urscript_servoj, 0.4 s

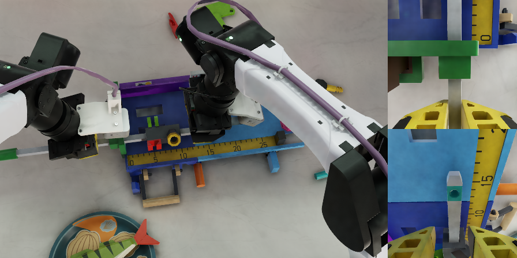R joints 33 122 106 -68 -12 115, 352 -41 91, -3 23 -97, -99 -14 -1, 28. L joints -19 102 74 -52 17 62, 325 141 77, 5 -32 -95, -99 -13 0, 10. Camera 3 2 859, 40 -5 -91, -3 -100 4
servoj([0.5756, 2.1333, 1.8472, -1.1810, -0.2021, 2.0102]) # right
rq_move(179) # right
servoj([-0.3370, 1.7882, 1.2909, -0.9053, 0.2938, 1.0751]) # left
rq_move(228) # left

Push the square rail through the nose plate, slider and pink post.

servoj([0.5912, 2.1496, 1.7925, -1.1157, -0.2058, 2.0265]) # right
rq_move(178) # right
rq_move(232) # left
